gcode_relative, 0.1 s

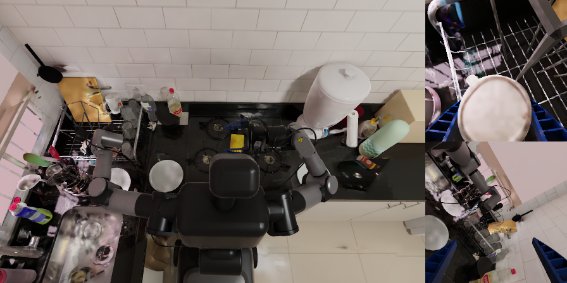R 279 -28 422, -2 99 -11, 52 10 85, 101. L 404 703 107, 23 65 -72, 94 -34 0, 78. Camera -197 49 1271, 48 -2 -88, 0 -100 2

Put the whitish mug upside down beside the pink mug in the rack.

T1 G91 G1 X0.0 Y0.0 Z0.0 A0.0 B0.0 C0.0 S61.5
T2 G91 G1 X0.2 Y0.1 Z-0.4 A0.0 B0.0 C0.0 S60.5
